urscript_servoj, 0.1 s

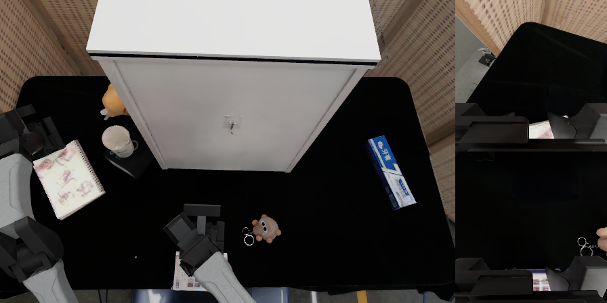R joints 49 118 85 -43 13 42, 277 52 23, 31 3 -95, 9 -100 0, 65. L joints 33 154 139 -38 1 1, 523 586 14, 52 32 -80, 52 -85 0, 74. Camera 239 -1 906, 36 2 -93, 13 -99 3
servoj([0.8535, 2.0655, 1.4849, -0.7515, 0.2199, 0.7287]) # right
rq_move(33) # right
servoj([0.5754, 2.6806, 2.4221, -0.6626, 0.0133, 0.0209]) # left
rq_move(1) # left

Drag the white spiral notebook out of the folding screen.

servoj([0.8326, 2.0844, 1.5533, -0.7740, 0.2246, 0.6997]) # right
rq_move(19) # right
servoj([0.5704, 2.6659, 2.3833, -0.6714, 0.0075, 0.0214]) # left
rq_move(0) # left
